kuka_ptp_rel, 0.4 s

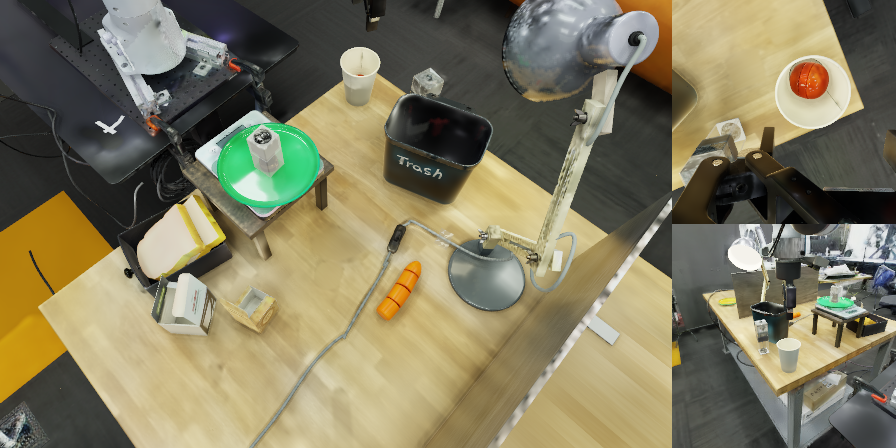R joints -7 -1 39 -135 2 135 -31, 422 266 234, 0 0 -100, -87 50 0, 80. Camera 892 -335 805, -31 34 -89, 74 67 0

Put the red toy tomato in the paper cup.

END
